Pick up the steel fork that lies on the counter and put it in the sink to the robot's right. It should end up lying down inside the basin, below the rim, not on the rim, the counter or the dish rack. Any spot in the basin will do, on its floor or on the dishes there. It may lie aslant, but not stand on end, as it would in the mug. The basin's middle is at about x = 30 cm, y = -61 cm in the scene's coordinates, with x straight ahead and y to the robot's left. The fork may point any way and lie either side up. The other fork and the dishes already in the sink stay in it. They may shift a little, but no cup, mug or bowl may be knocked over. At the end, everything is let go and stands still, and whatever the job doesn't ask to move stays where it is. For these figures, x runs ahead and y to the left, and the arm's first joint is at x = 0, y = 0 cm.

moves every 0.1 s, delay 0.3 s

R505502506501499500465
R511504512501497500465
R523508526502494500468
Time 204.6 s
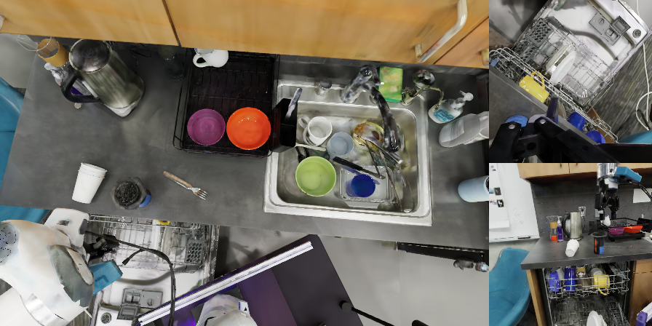C578 R408696230496598483418487444088e492608155

R535512538504491500478
R547517553505489500488
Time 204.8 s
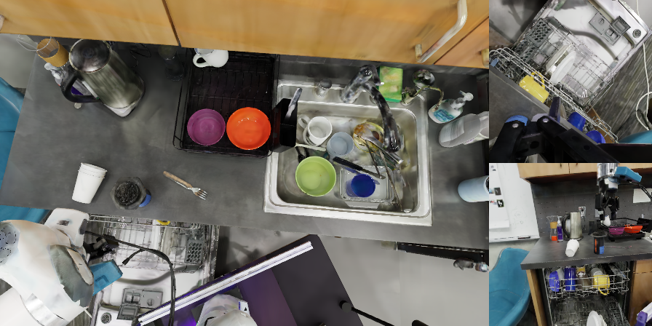C578 R409696230496598483418487444075e492608156

R556520561506487500500
R560523565506485500500
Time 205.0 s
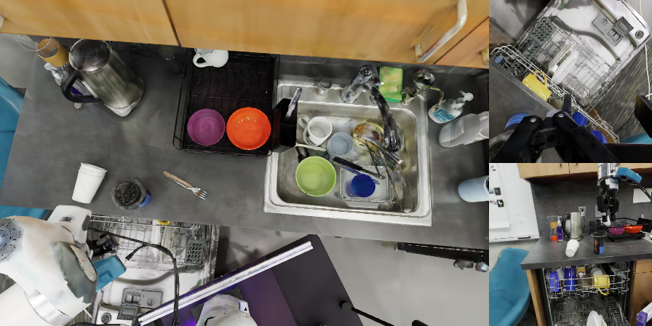C578 R411697233497599483420488442060e492608156

R560524566506484501500
R557531565507484500500
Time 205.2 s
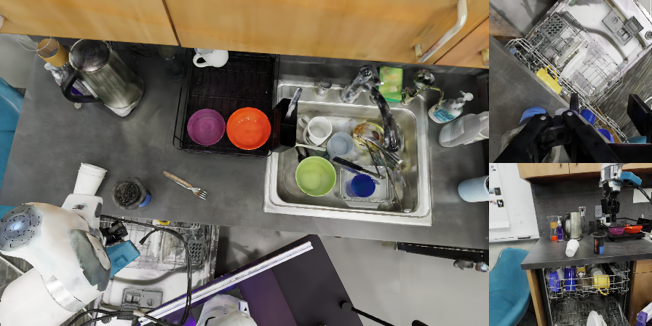C578 R420700243498599486424490436053e492608158

R554536565507483500500
R547548561507483499500
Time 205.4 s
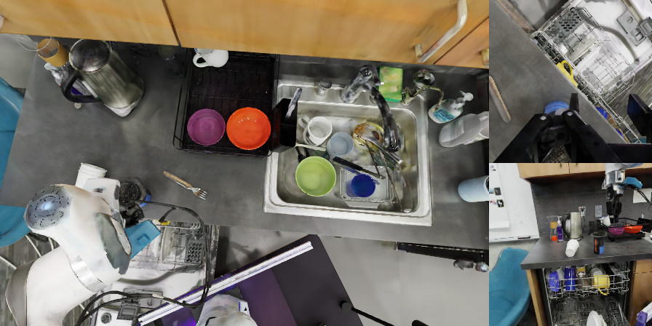C578 R427702251498599488428491432053e491607160

R542557559506483499500
R532563550505485499500
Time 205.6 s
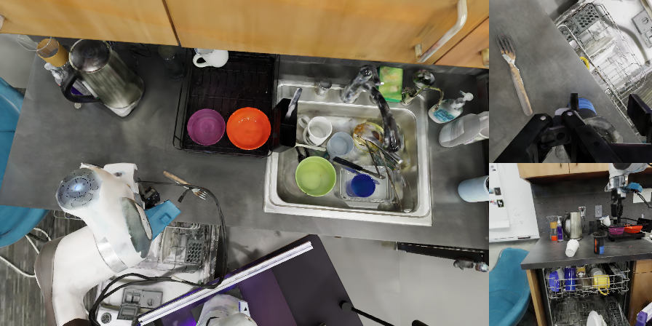C578 R438707263499600493435494425053e490606164

R525566544504487499500
R516560534503491499500
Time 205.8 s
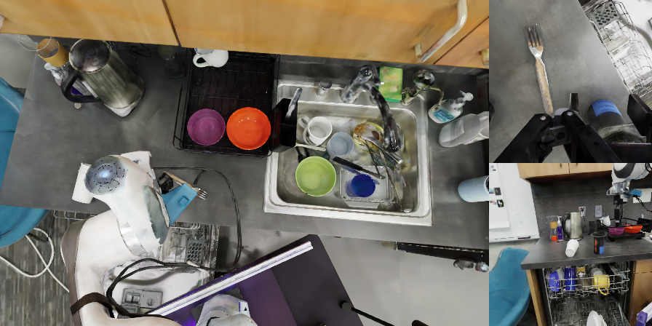C578 R444714272499600496441496419053e487605171

R511554527502495499500
R506540519501497499500
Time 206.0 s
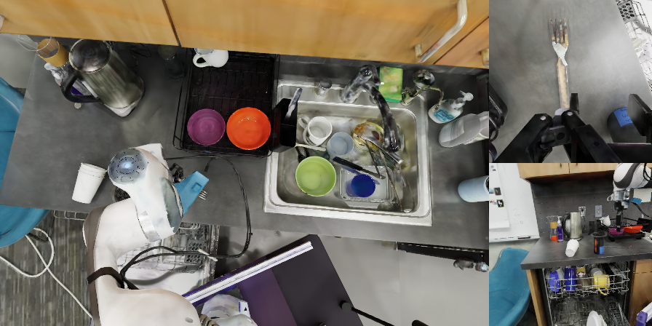C578 R447721277499600498445498417053e485604177

R503528514
R501514511
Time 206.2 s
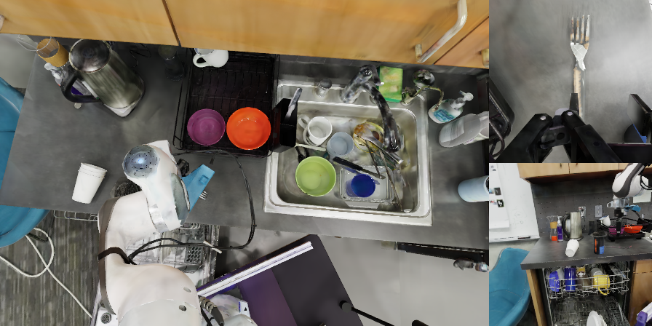C578 R450733282500600499449500414053e480604186

R500505509
R500499508
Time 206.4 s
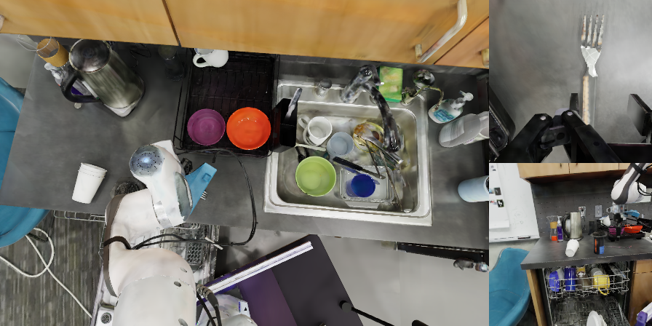C578 R451738283501600499449500414053e478605190

R500498506
R500498506
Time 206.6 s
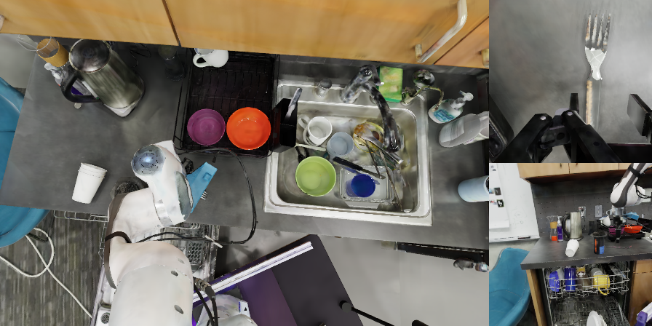C578 R451741284502600499450500414053e476605193

R500498505
R501498504
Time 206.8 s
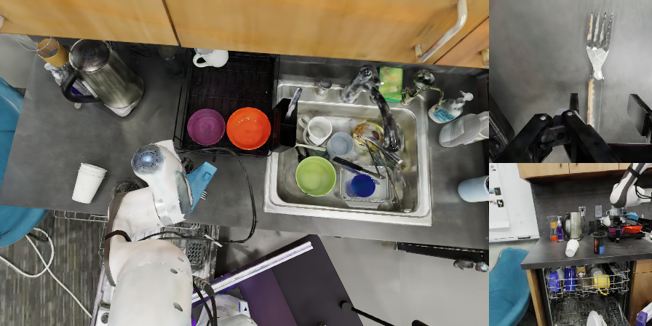C578 R451740284502600499450500414053e476605193

R501499503
hold
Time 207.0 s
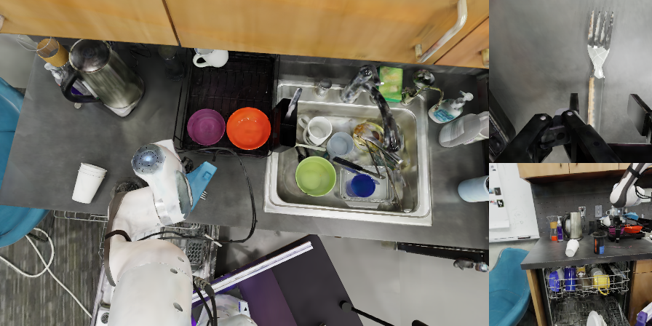C578 R450740285501600500450500413053e476605193

hold
hold
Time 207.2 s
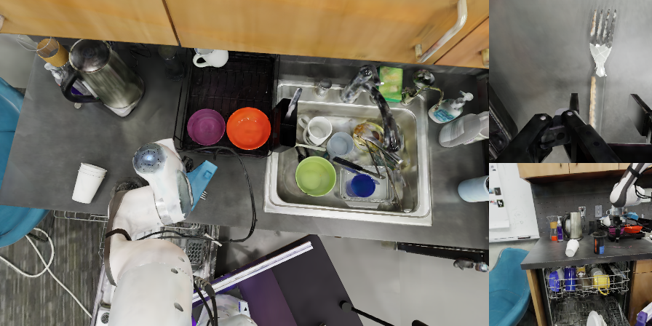C578 R451740285500600500450500413053e476605194

hold
R499503500
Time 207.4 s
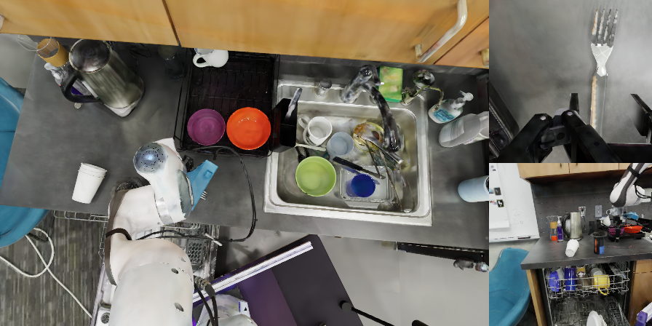C578 R451740286500600500450500413053e476605194

R497505501
R495507501
R495507501
R494507501
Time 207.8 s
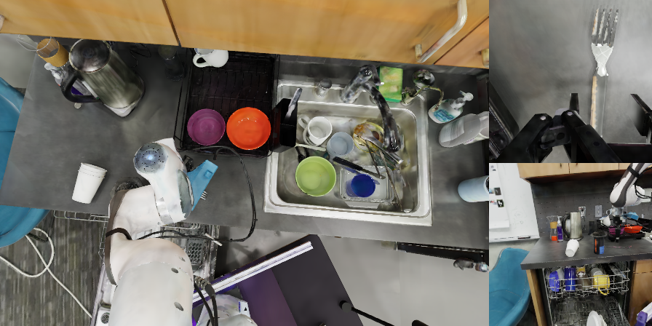C578 R451740286500600500450500413053e476605194

R492508501
R491508500
